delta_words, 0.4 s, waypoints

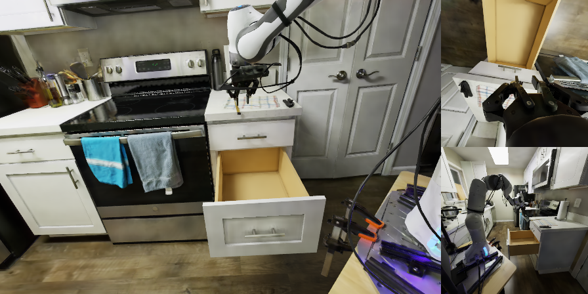R 76 238 901, 2 96 29, -99 6 -14, 40. Camera 321, -3 44 90, 100 7 0

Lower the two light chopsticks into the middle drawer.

R left 9 down 6 away 83 tipnear 4 cw 6 tipleft 3 open 5
